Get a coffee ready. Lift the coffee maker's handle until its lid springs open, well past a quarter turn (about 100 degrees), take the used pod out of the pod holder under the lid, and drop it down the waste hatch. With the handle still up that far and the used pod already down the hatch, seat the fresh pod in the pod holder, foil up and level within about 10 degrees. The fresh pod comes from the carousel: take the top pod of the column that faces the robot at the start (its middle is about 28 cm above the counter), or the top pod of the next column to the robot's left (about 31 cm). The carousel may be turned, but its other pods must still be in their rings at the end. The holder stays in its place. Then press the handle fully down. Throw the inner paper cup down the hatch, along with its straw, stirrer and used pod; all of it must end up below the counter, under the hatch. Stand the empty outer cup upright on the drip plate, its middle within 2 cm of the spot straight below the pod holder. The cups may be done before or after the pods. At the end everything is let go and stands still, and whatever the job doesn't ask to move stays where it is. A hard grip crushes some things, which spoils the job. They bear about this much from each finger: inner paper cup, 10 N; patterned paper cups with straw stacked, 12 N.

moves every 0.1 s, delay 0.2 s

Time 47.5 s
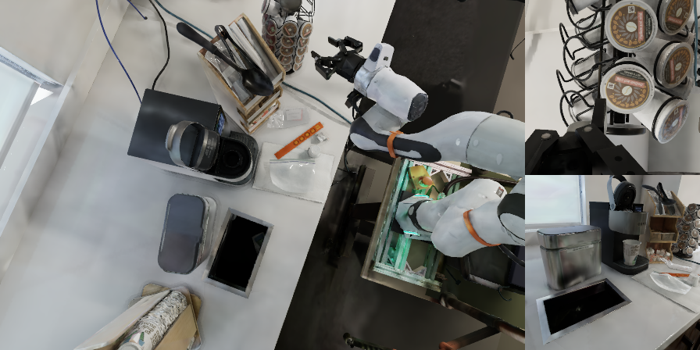C584 R541717374442541570424502435064e637645260

R497493508501501504500
R498493506501501504500
R498493505501501504500
R497494505501501504500
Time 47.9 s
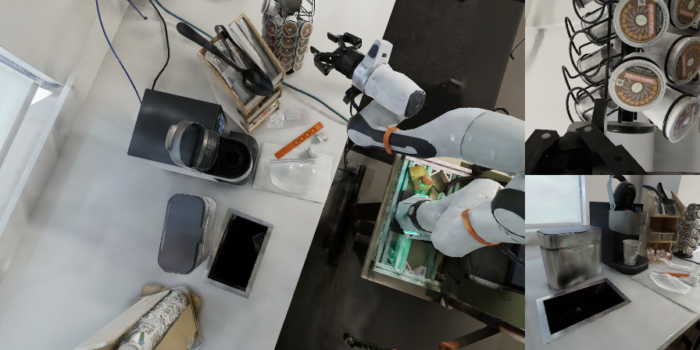C584 R541717376442540571423502436064e635646262

R497495504501501503500
R497498503
R497499501
hold
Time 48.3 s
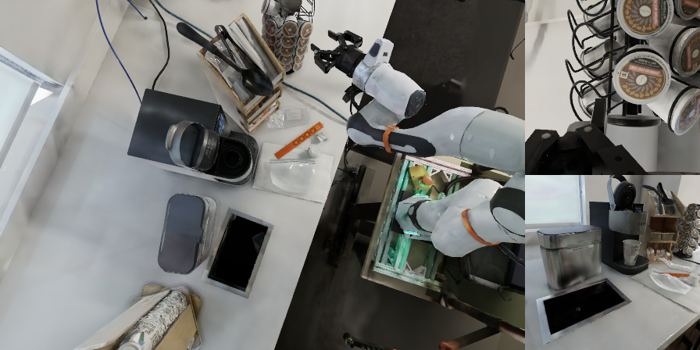C584 R541715378442538572422501437064e635646262

hold
R499499498
R500500498
hold
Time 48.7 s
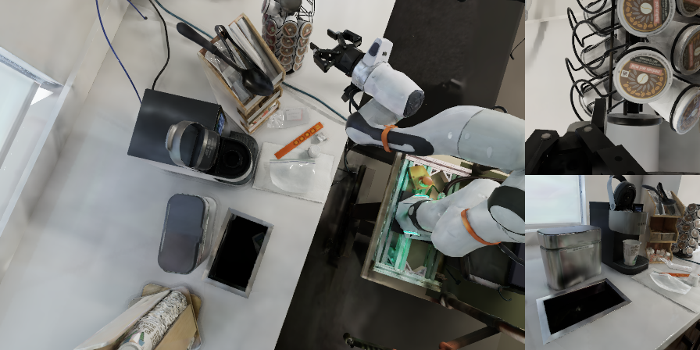C584 R540715378442538572422500437064e634646263

hold
hold
R497503504500499500500
R494507509500498500500
R487513518500496500500
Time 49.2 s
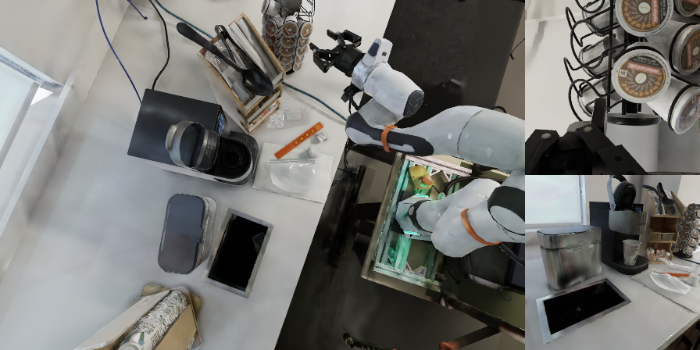C584 R540715378442538572422500437064e634647263

R483518528500495500500
R483518530500496500500
R485517530
R487512524
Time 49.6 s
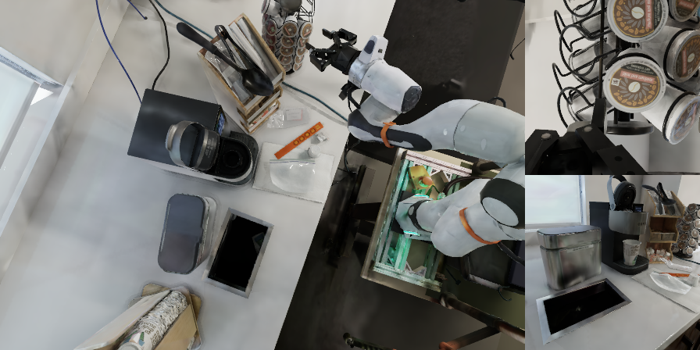C584 R537718380439538569425500434064e631648266

R488508517
R491504512
R495502509
R497500506
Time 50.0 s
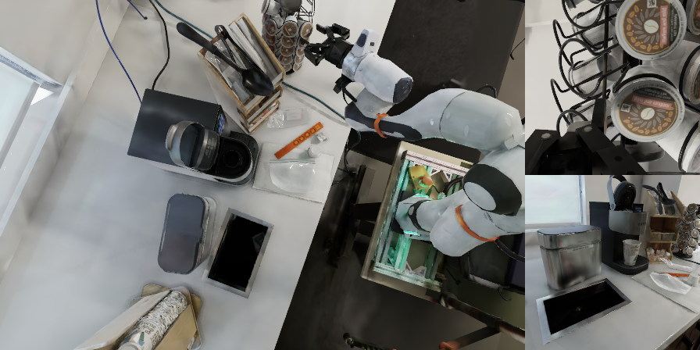C584 R533722386438538569426500433064e626651272

R499500505
R500500504
R500500503
R500500503
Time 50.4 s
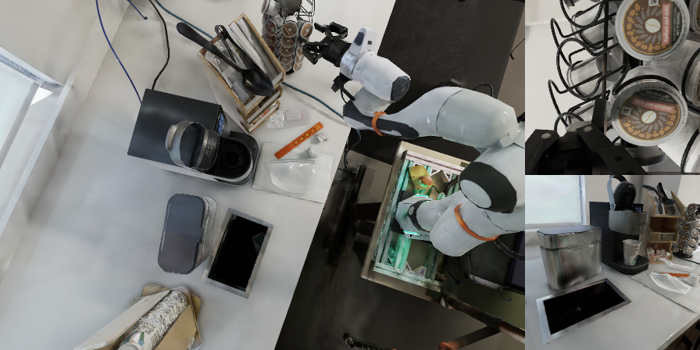C584 R532722387438538569426500433064e625652273

R500500503
R500500502
hold
hold
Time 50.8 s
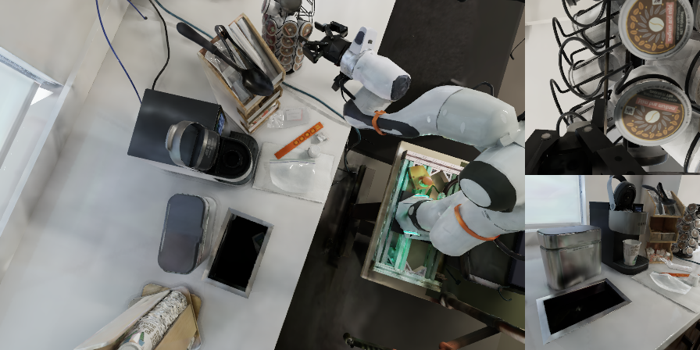C584 R533722388438538569426500433064e625652274

hold
hold
hold
hold
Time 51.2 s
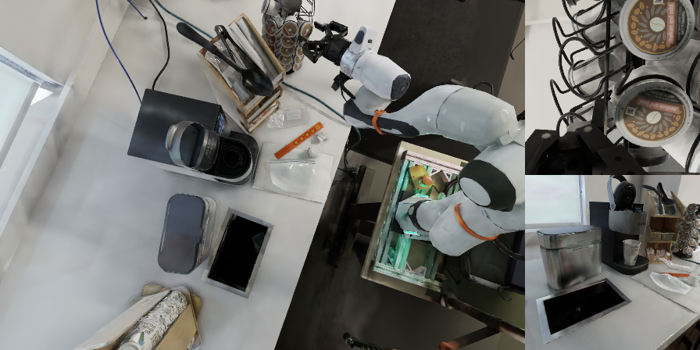C584 R532722388438538569426500433064e625652274

hold
R501500500500500500460
R501500500500500500460
R501500500500500500460
R500500500500500500468
R500501500500500500470
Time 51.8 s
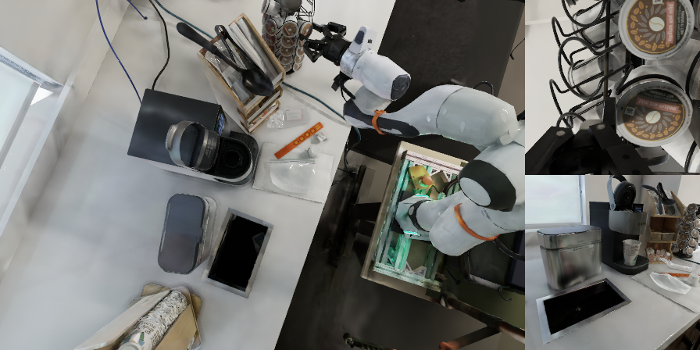C584 R532722388438538569426500433051e625652274

R500501500500500500470
R500501499500500500470
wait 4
R505497495
R509493490
R509493490
R509494490
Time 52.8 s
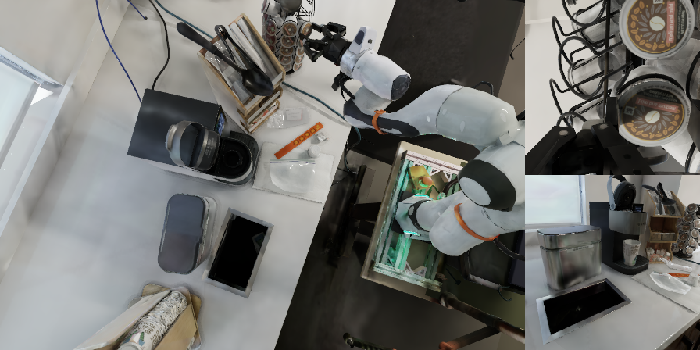C584 R532722388438537569426500433049e625652274

R508495492
R507496493
R507496494
R506497494
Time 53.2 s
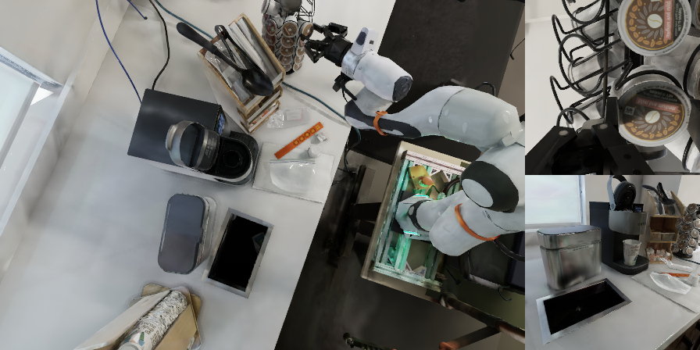C584 R533722387437537569426499433049e626652273

R506497495
R505498496
R503499498
hold
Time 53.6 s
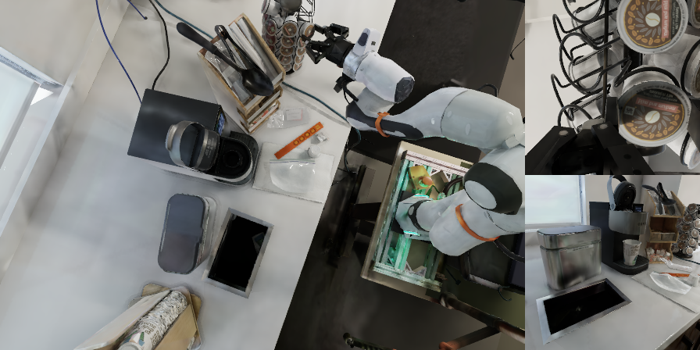C584 R534721386437537569426499433049e627651273

hold
R499502501
R498502501
R498502501
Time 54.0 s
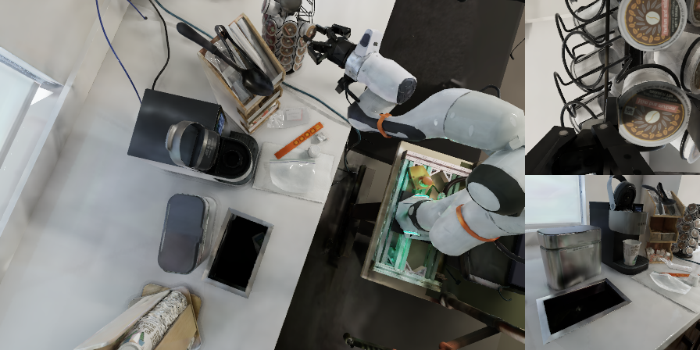C584 R535720385437537569426499433049e628650272

R498501501
R498501501
R499500502
R499500502
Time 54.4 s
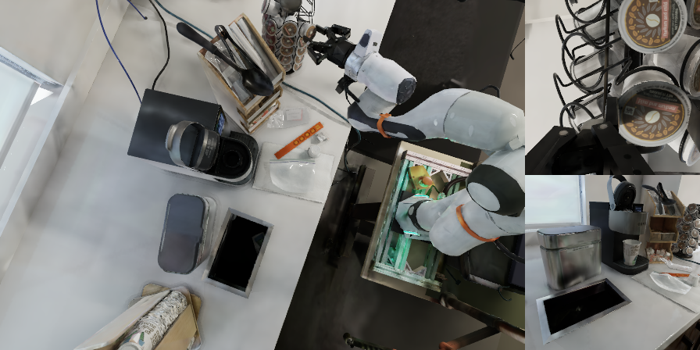C584 R535721385438538569426500433049e628650272

R499500502
R504495496
R510491490
R519483477
R527477465500502500490
R522473442495500496490
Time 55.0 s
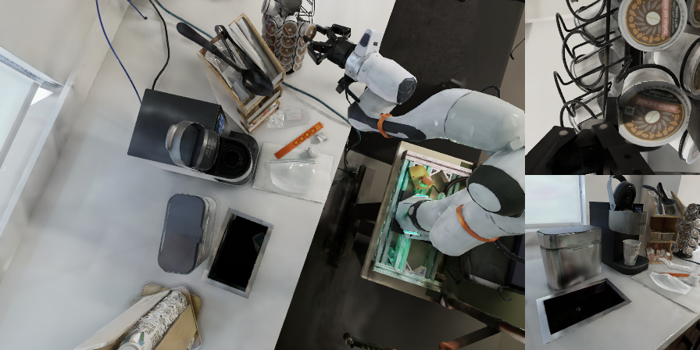C584 R535720385438537569426500433049e629650270

R514471422490498491490
R502471407486492488490
R495470399485488486490
R488474400485485486490
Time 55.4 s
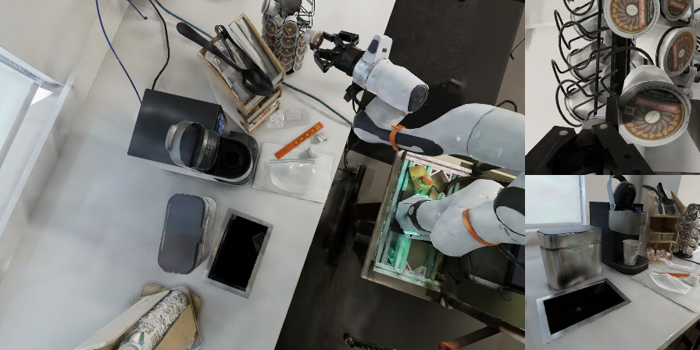C584 R538714373440544566426501433049e639645259

R483479406486484485490
R473485413487483485490
R464487420488483484490
R454488427488483484490
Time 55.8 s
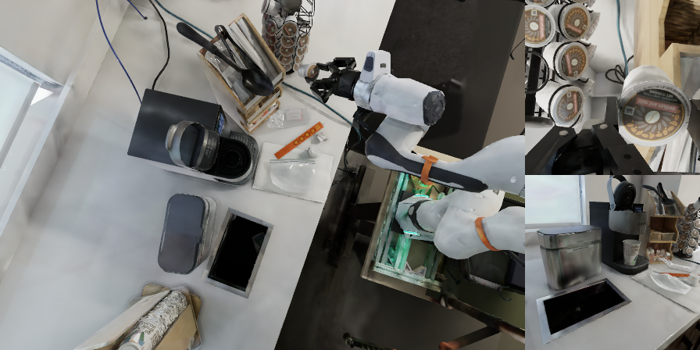C584 R533706343440563549438501422049e656644245

R446488430489483483490
R441488432490484483490
R436489434491484482490
R432492439492486482490
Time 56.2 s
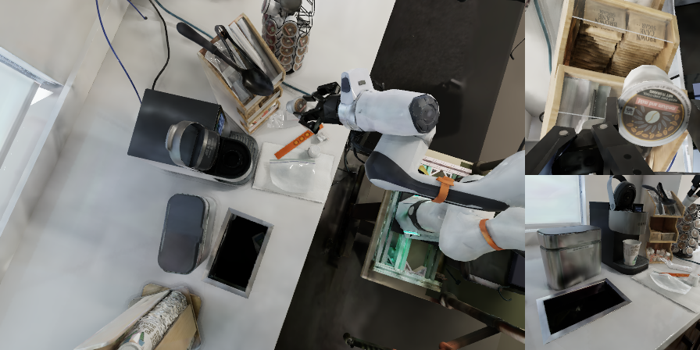C584 R523703318446579529453500412049e660644244

R428496443492487482490
R423503453493489482490
R419509462493491483490
R420515476494493485490
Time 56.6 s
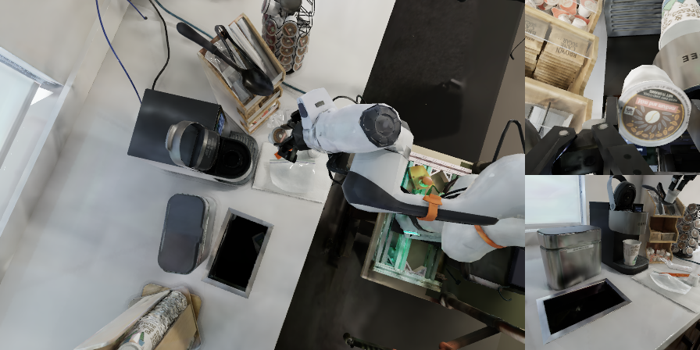C584 R508700297460590515467501406049e647644247

R422519486494495486490
R432518494495497490490
R441515498496498494490
R454510499497499498490
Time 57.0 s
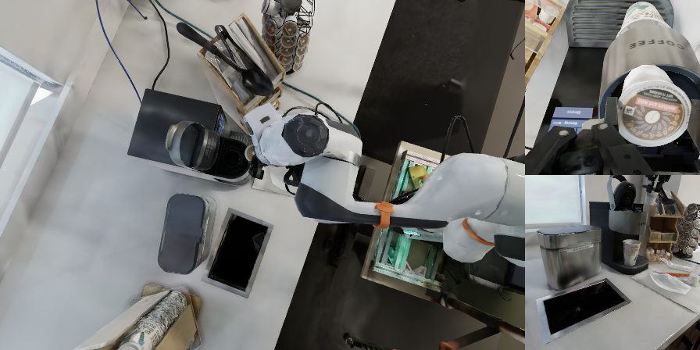C584 R491704288475596509475502403049e625647252

R465506499497499500490
R476502498
R483500498
R487500498
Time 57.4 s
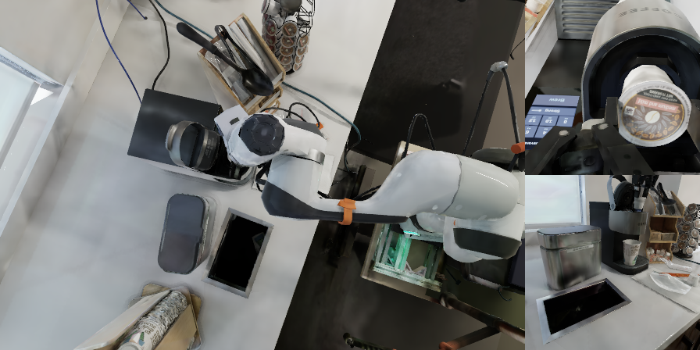C584 R481708288479598507477502403049e611653255

R489501498
R490502498
R490503498
R491504499
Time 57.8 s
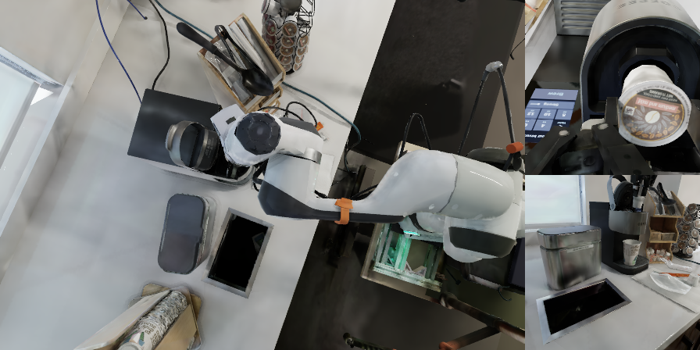C584 R480707288479598507477502403049e609654255

R493503501
R496502502
R498500503
R500498502
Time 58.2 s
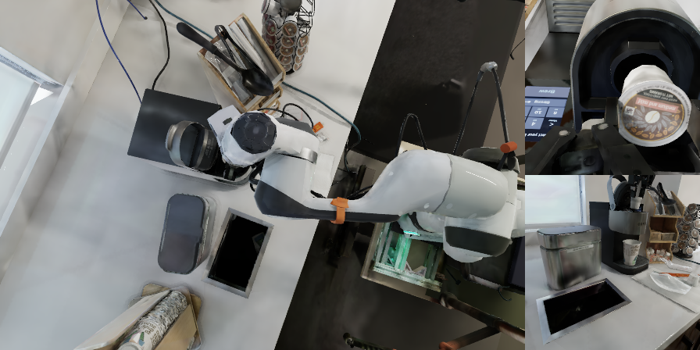C584 R477708287479598505477500403049e608655256

R500498501
hold
hold
hold
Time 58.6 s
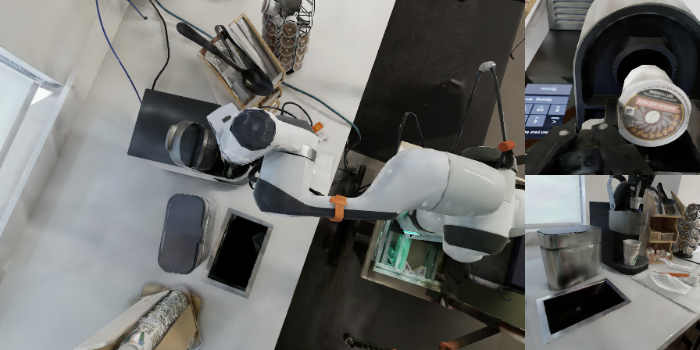C584 R477708288478597505477500403049e607655256

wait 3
R501505500
R501509500
R501517500
R500523500
R499527500
R499528500
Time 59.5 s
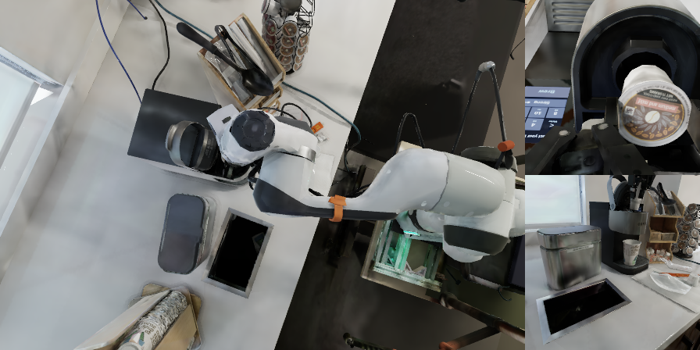C584 R477710287479598505477500403049e607655256

R499525501
R499521501
R500516501
R500512501
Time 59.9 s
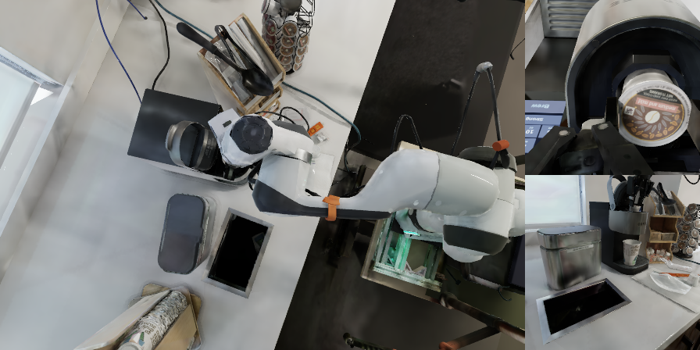C584 R476717288479598505477500403049e607655256

R500509501
R500506501
R499504501
R499503500
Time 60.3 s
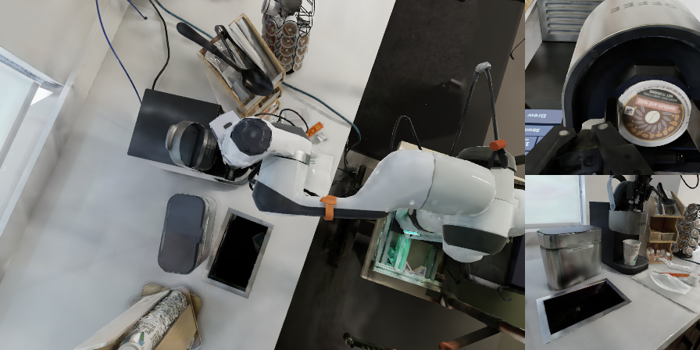C584 R477720288479598505477500403049e607655256

R499502501
R499502500
hold
hold
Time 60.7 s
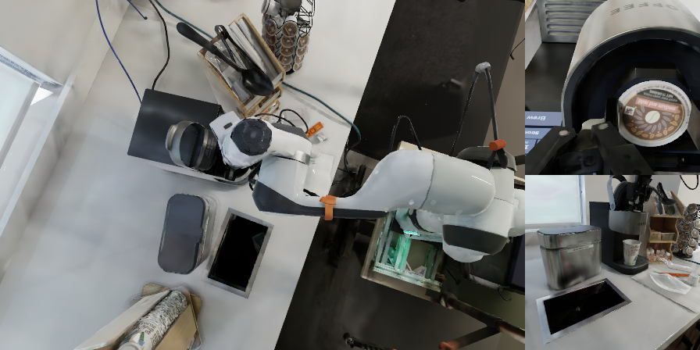C584 R477721288479598505477500403049e607655256

hold
hold
hold
hold
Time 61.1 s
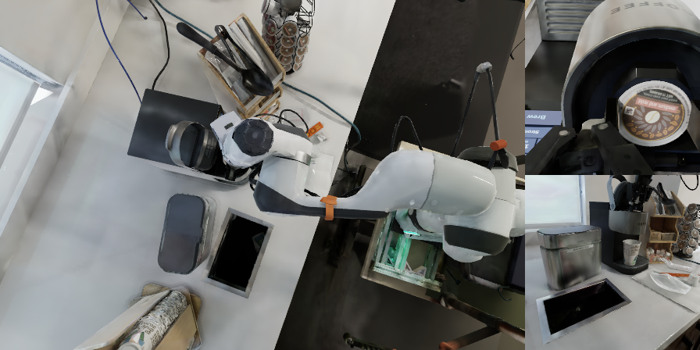C584 R476721288478597505477500403049e608655256

hold
R500500500500500500514
R500500500500500500514
R500500500500500500514
